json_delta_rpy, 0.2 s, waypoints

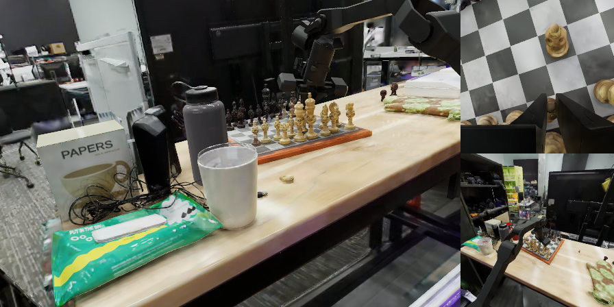R 562 -57 93, 40 -1 -92, -46 -87 -20, 6. Camera -65 581 295, 81 -48 -35, -54 -84 -11

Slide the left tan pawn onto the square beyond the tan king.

{"arm": {"grip": 0.26}}
